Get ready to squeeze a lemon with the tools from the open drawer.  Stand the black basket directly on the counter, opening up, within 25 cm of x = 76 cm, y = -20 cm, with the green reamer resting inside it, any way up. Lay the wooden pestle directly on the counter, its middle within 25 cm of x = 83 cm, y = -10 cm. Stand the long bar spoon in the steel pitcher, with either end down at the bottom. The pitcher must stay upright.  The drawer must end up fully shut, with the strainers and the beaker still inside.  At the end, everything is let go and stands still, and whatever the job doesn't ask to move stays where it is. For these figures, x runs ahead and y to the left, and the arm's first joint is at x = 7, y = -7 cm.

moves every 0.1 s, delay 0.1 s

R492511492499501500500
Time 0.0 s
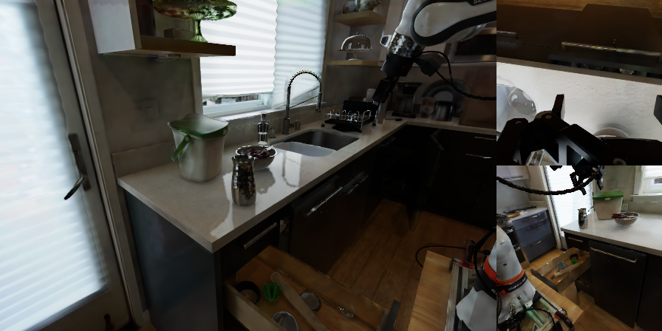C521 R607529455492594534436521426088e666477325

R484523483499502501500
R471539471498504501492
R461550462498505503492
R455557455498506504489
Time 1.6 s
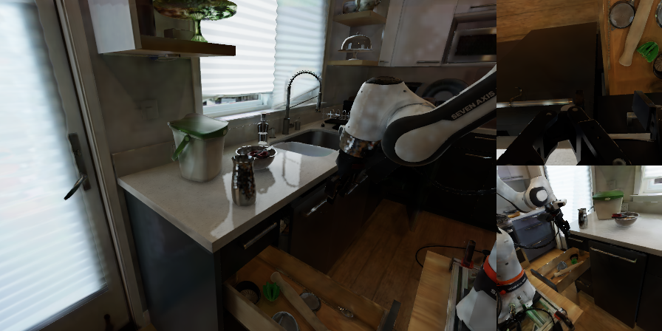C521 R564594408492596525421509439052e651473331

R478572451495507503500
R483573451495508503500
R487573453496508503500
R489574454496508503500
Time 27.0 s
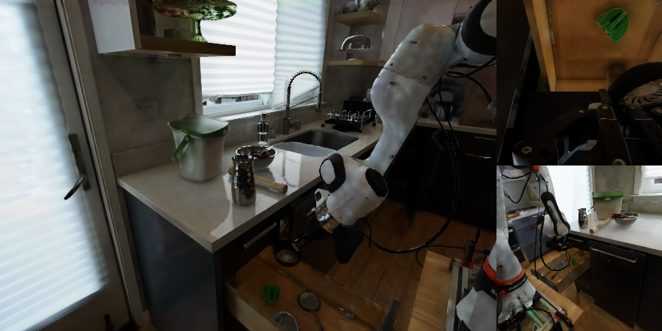C521 R541626411458584535434499425008e618480375

R548427551503502501493
R545427549503507500493
R527445534503507500493
R510463520503505501493
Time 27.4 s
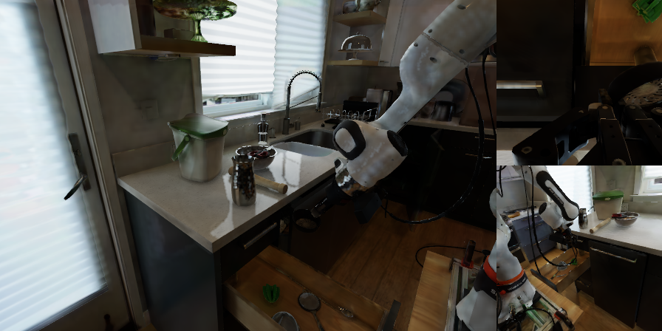C521 R555607425460583538432501427008e626473363

R501482508502503501493
R496493503
R496497502
R497497503
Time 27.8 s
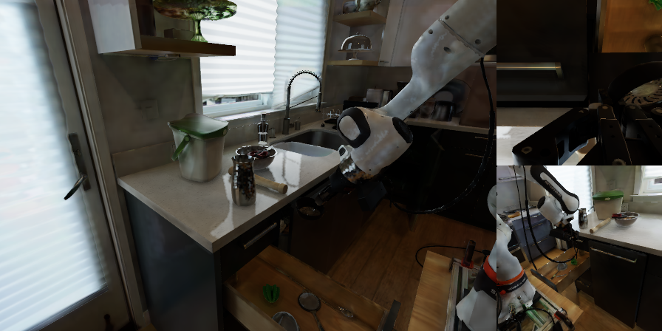C521 R556603426461583540430501429008e628472358

R497497503
R497497503
R497497502
R497497502
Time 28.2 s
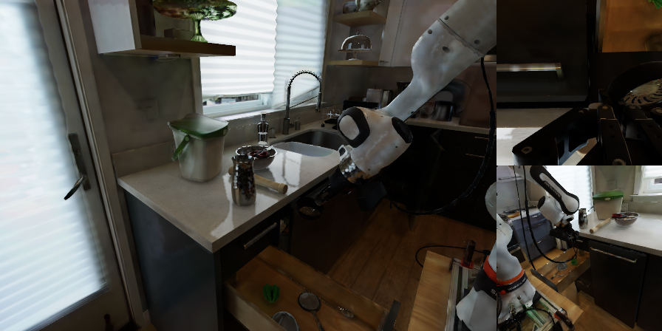C521 R556603427461583540429501429008e628472358

R498498502
R498498501
hold
hold
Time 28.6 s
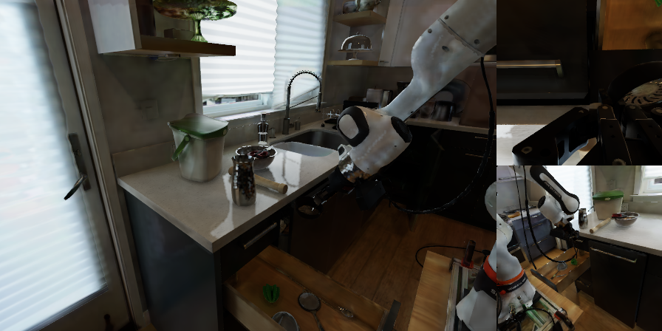C521 R555602427461582541430501429008e628472358

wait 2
Re500500500
R500500499e500500500
R498499499e500500500
R496499499e501500500
R495498499500499501493e501500500
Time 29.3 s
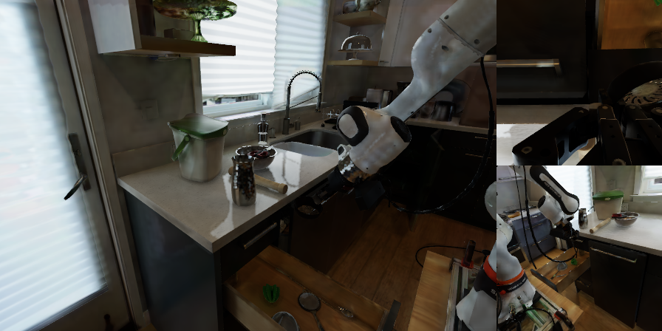C521 R555602427460582541430501429008e628472358

R494498499e501500500
R491497498501499501493e501500500
R489496498e501500500
R487495498501500502493e502500500
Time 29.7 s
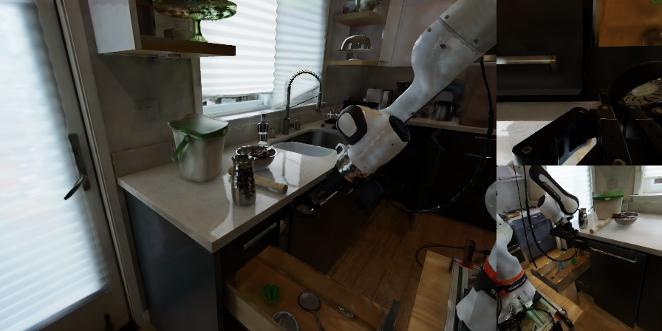C521 R552601426459582540430501428008e628472358

R487494501502500502493e502500500
R487493503503500502493e502500500
R485492504503500502493e502499499
R484491505504500501493e502499499
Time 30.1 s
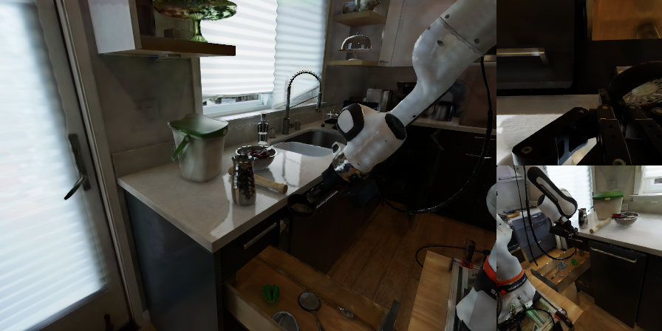C521 R548599426458581540430499428008e628472358

R484490507505500501493e503499499
R485489509505500501493e503499499
R487489512505501500493e503499499
R487488513506502500493e503499498
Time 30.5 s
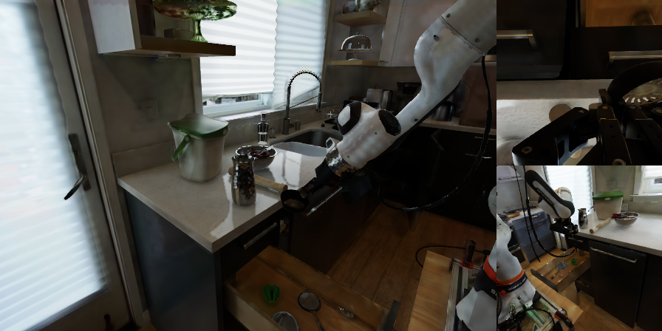C521 R542595427456580542431499428008e629472358

R488488515506502499493e503499498
R491489516506502498493e503499498
R494490517506502498493e503499498
R497491519505503497493e503499498
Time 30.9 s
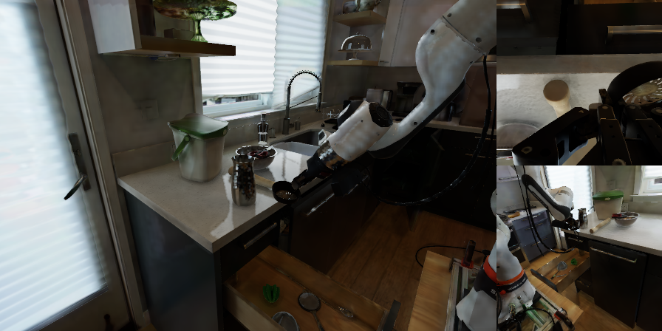C521 R536590431455577544431501428008e629472358

R499490520505503496493e503499498
R500490522505503496493e504499498
R504492522504503495493e504499497
R507493523503504494493e504499497
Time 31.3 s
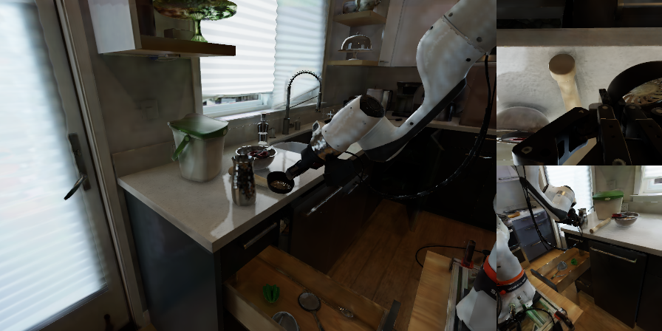C521 R533584437455576548430503429008e630472358

R510494524503504494493e504499497
R514496522502504493493e504499496
R517498521501503492493e504499496
R519499521500503492493e505499496
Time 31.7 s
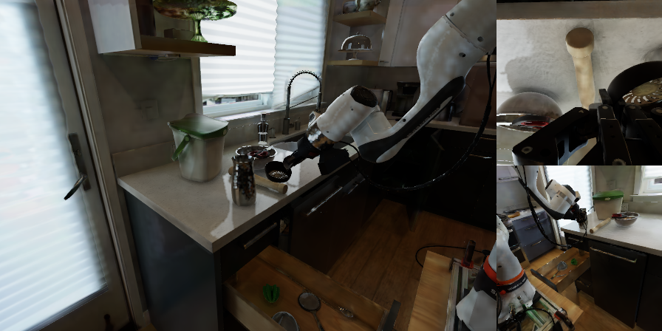C521 R532577448457575551428506431008e631472358

R521501519499503492493e505499497
R523504518498502492493e505499497
R525506516498502492493e504499497
R527508514497501491493e504499497
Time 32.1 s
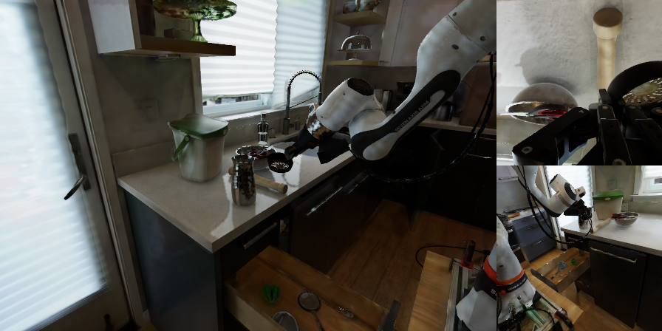C521 R536573457460575552427508432008e632472358

R528510512496501491493e505499497
R528512509495501492493e505499497
R528513506494500493493e505499497
R528515504493499493493e505499497
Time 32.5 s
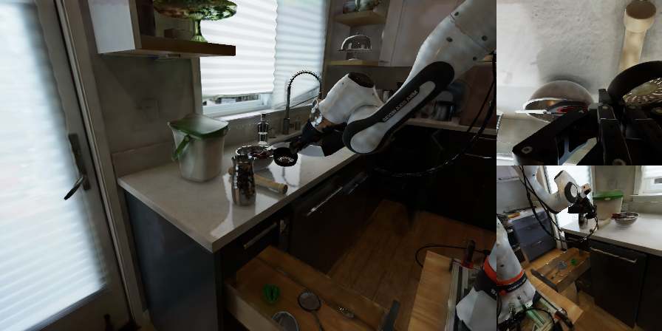C521 R541571463463576552426510433008e632472358

R528517501493498493493e505499497
R527518498493498494493e505499497
R526520496492497495493e505499497
R525521494492497495493e505499498
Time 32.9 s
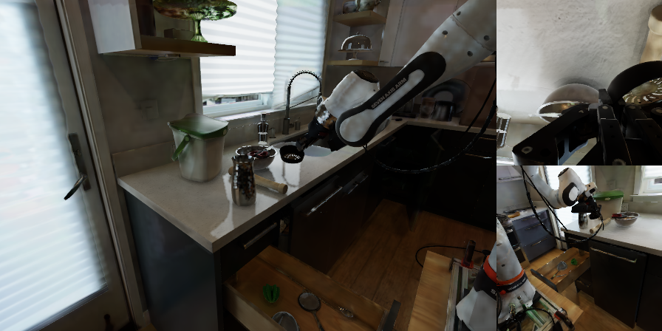C521 R549571470464578550426509433008e633471358

R523521492492496496493e505499498
R521521489492496496493e505499498
R519521487492496497493e505499498
R517521486492495498493e504499498
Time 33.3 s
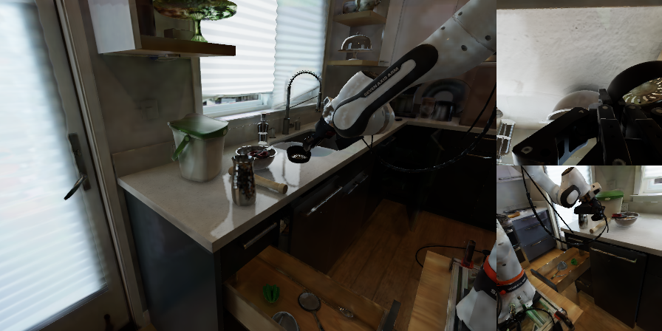C521 R555572472464580548427508432008e634471358

R516521485492495498493e504499498
R514521484492495499493e504499498
R512520483493495499493e504499498
R510520482493495500493e504499499
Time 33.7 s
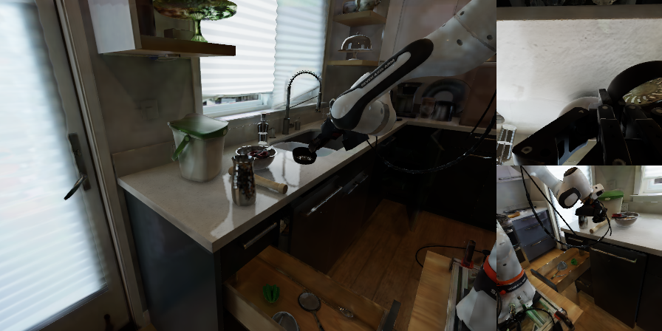C521 R560574473462580546428506431008e634471358

R508519482493495500493e504499499
R506518482493494500493e504499499
R504517482493494500493e504500499
R502517482494495500493e504500499
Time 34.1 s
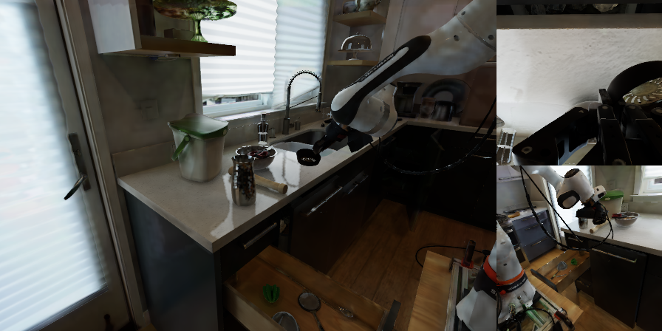C521 R564576473460580544430504429008e635471357

R501516482494495500493e503500499
R499516482494495500493e503500499
R499515482494496500493e503500499
R498514482494496500493e503500499
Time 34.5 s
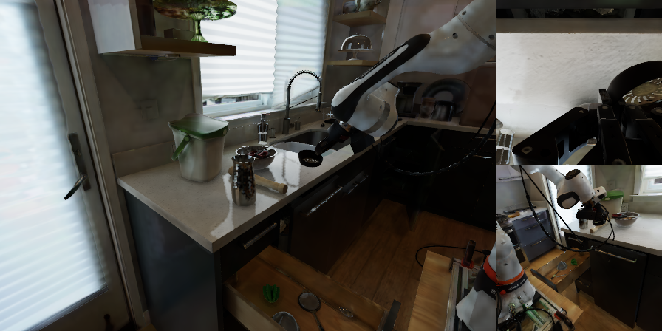C521 R566576473459580544430504428008e635471357

R497514482494496500493e503500499
R497513482494496500493
R496513482494496500493
R497510486496497500493
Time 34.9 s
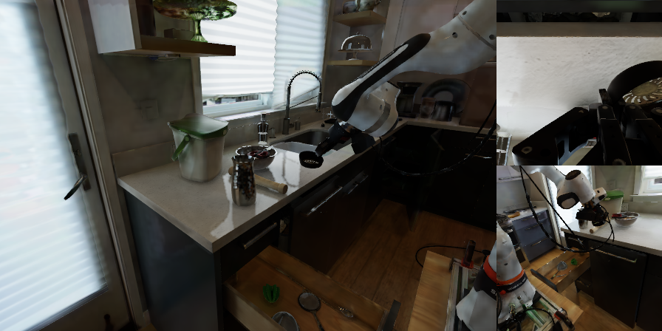C521 R565578471458581541432501427008e636471357

R498506491497498500493
R500503496
hold
hold
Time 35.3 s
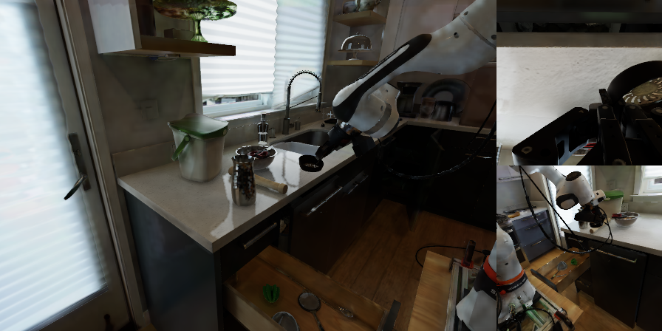C521 R565580468457582538433499426008e636471357

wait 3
R491504511
R483507522
R469513541
R458520559
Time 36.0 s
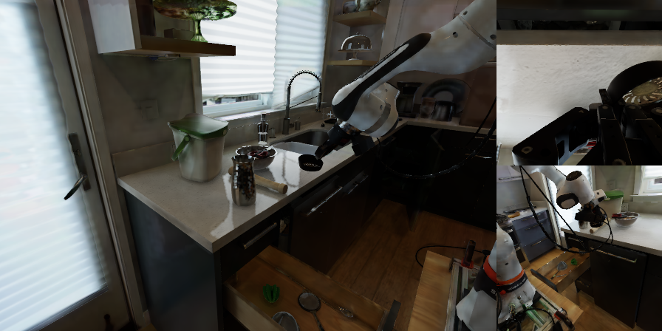C521 R563579470457582538433499425008e635472359

R453528568501501498493
R452534572
R462546559
R471553545
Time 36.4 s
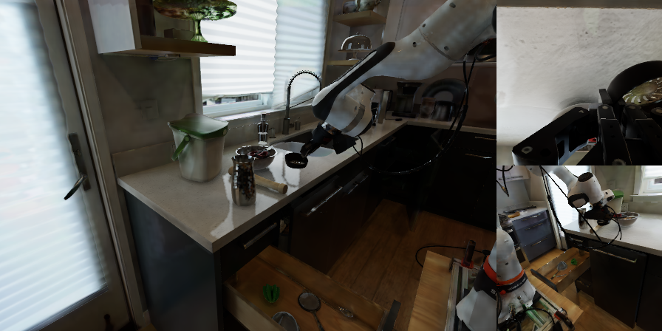C521 R551585486457582538433500425008e622477372

R481555529
R488552521
R494542517
R497534515
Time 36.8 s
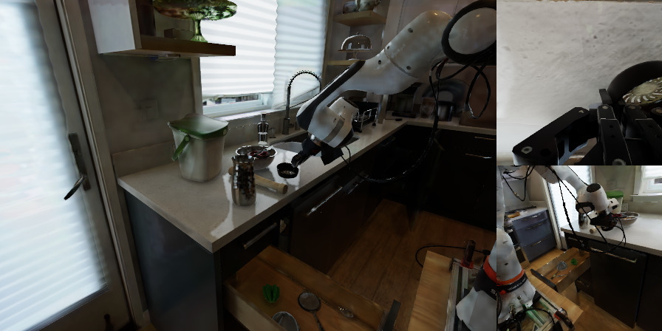C521 R547599490457583536434499425008e614483381

R498522513
R498514512
R498509511
R499508509
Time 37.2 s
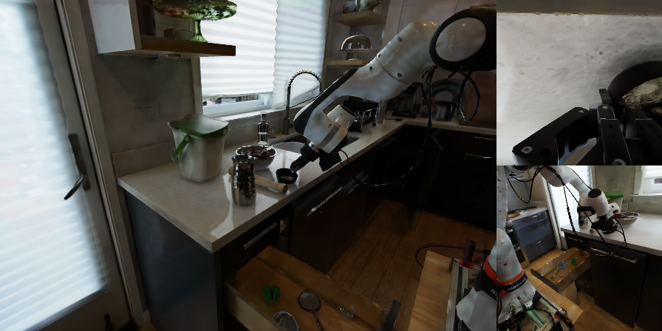C521 R547602491457583536434499424008e612486384

R499508509501503500521
R500509508501503500521
R500509507501502500520
R500508505501501499511
